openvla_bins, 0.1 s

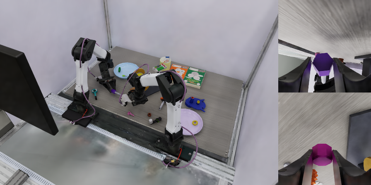R 18 56 1317, -11 53 84, -43 -79 44, 26. L -185 -15 1423, 22 94 25, 75 -32 57, 27. Camera 1006, 0 -73 -69

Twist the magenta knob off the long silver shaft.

129 128 132 124 132 130 0 128 128 128 128 128 128 0
